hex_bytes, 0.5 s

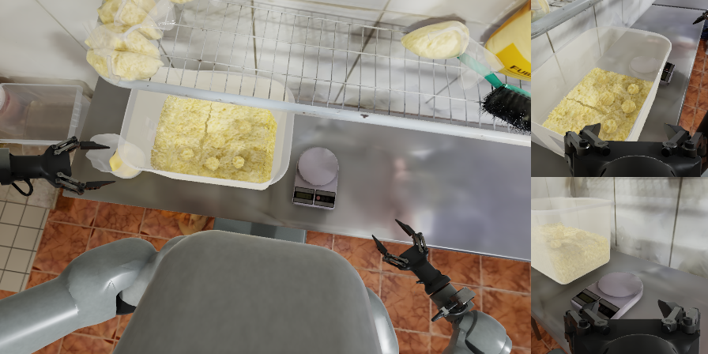R 356 772 0, -48 40 78, 85 0 53, 87. L -382 609 155, 74 64 20, 27 0 -96, 89. Camera 963, 0 98 20, 100 0 0

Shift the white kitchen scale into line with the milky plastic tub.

7FD7F77EE7FB7F4803005800800800800800800004
